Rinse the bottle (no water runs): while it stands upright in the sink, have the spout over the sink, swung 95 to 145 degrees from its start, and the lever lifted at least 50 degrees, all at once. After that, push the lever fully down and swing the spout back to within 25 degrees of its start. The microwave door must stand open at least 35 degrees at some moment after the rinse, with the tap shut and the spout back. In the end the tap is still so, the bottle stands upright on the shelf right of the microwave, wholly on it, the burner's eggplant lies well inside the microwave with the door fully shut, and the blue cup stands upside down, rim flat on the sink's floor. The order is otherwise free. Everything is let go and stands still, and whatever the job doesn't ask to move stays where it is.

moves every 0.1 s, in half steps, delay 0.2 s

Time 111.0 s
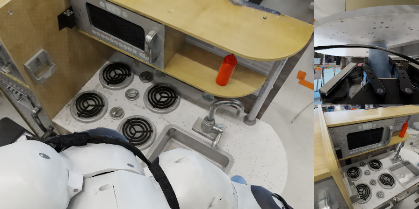C558 R560714318493549587400501492044e485593273

R476472493
R474478492
R474478492
R475480495
R475486495
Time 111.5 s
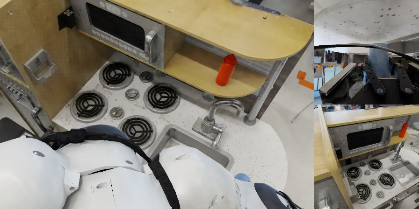C558 R561711318493550587400501492044e485590273

R478496494
R481504493
R489508496
R495508497
R503504499
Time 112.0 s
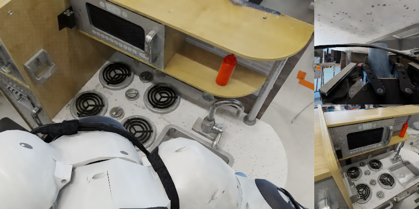C558 R558709317492550586400499491044e485587274

R506502501
R506500501
R506500501
R506500501
R506500501
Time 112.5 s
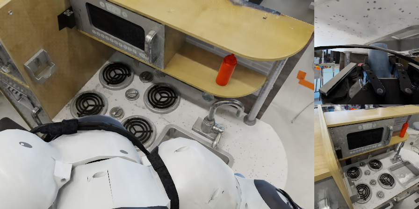C558 R557709317492550586400500490044e485587274

R506502501
R505502503
R505502503
R505502503
R504504500
R503504499
R503504499
R503504499
R500508496485500498490
R501510491470500496490
R501512487455500495490
R494508487445500496490
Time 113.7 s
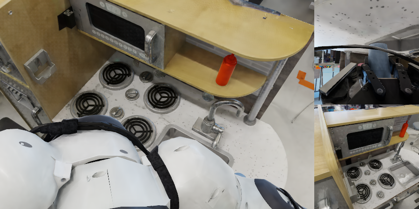C558 R559709316492552585401501490044e484586276

R485502487440500496490
R480496482440500496490
R479494476440500496490
R479494469442502497490
R479494465442502497490
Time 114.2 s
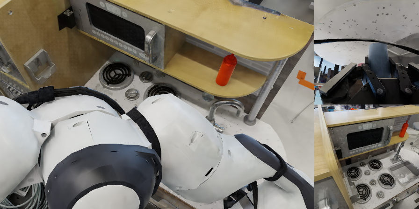C558 R560713316494577564401502487044e478582288

R480494463443504495490
R482494464443504495490
R483494465443504495490
R486496464442502492490
R490498462442502492490
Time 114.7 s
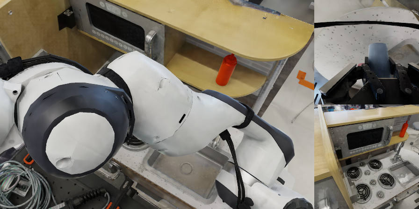C558 R559713313495595532401500486044e468580301

R492504458440502491490
R494506458439502490490
R497508457440502488490
R502506460441502487490e448546546
R509510464441502487490e455556539
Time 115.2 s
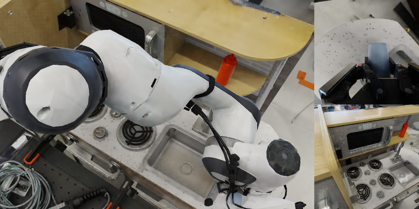C558 R556713310497600503401498485044e459583310

R513512469442500485490
R518518473446500485490
R517522478452500486490
R515522481458502489490
R515514481470502492490e501540498
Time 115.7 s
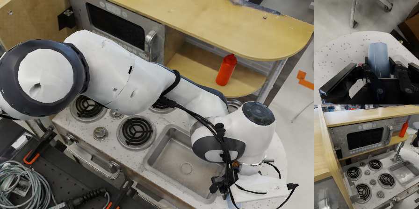C558 R555716307503596471401498484044e452592316

R516510484479502492490e511522493
R517508487487502495490
R514510492493504496490
R515510495496504495490
R512508495
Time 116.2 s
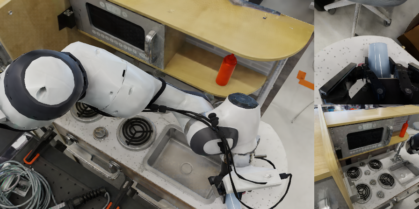C558 R556720305506590458401499484044e450600317

R512504495e521490487
R512500495e520488489
R513498498
R513496501
R511494502
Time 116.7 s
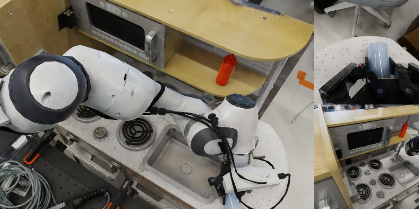C558 R556721304506589455401499484044e451601316

R504494505
R500494504
R495496504
R495498501
R495500497
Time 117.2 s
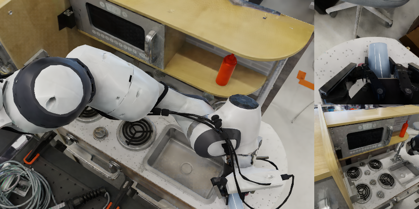C558 R558721305507590457401500485044e453600315

R495502493
R496500491
R498500492
R499500495
hold
